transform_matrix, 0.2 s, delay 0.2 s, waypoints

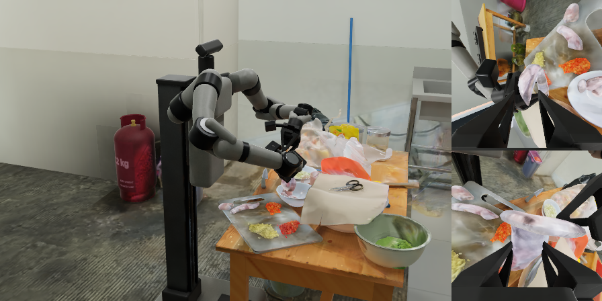R 363 -52 174, -35 68 -64, 49 72 50, 47. L 349 -26 248, -11 -77 -63, -9 64 -77, 40. Base. Camera 736 -1678 865, -33 88 -34, 94 35 0
right matrix: -0.799 0.489 -0.350 0.363 0.140 0.717 0.682 -0.052 0.585 0.496 -0.642 0.174; gripper: 0.047
left matrix: -0.990 -0.086 -0.114 0.349 0.033 0.637 -0.771 -0.026 0.138 -0.766 -0.627 0.248; gripper: 0.040
base: 0.000 0.000 0.000

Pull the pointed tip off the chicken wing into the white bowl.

right matrix: -0.802 0.488 -0.345 0.363 0.150 0.723 0.675 -0.053 0.579 0.489 -0.652 0.173; gripper: 0.036
left matrix: -0.990 -0.074 -0.120 0.344 0.045 0.638 -0.769 -0.042 0.134 -0.766 -0.628 0.232; gripper: 0.000
base: 0.000 0.000 -0.001
